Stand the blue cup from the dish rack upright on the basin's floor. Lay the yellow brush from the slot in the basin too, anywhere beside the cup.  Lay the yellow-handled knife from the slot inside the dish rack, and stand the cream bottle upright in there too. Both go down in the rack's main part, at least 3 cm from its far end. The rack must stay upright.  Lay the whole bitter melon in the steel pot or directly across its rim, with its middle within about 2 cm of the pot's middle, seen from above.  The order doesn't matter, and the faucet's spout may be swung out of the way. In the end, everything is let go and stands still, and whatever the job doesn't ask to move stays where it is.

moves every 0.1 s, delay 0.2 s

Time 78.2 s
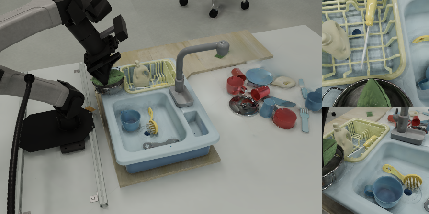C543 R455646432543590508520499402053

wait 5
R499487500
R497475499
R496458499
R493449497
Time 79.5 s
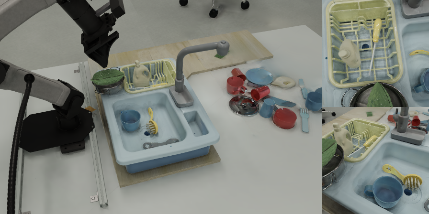C543 R457630434547587512521502402058

R492499493497501504500
R494499495498501503500
R496498496
R496498497
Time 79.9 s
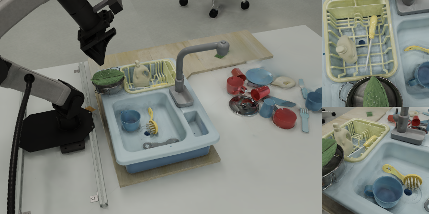C543 R455627432545589509521499402058

R497498498
R498499499
hold
hold
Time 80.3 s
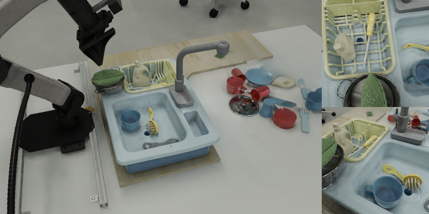C543 R454627431544589508520498402058

hold
hold
hold
hold
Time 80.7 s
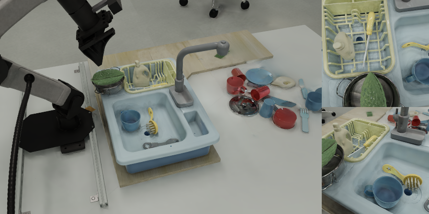C543 R454627431544590507520498402058

hold
hold
hold
hold
